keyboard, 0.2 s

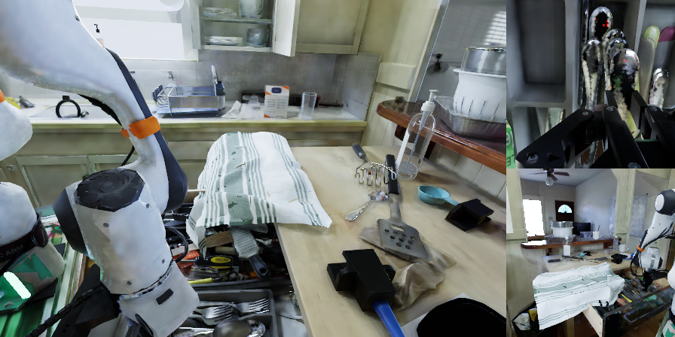R -132 491 245, 5 100 2, -9 -2 100, 21. Camera 370, 2 45 89, 100 -4 0

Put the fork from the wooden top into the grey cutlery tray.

> f4 x17
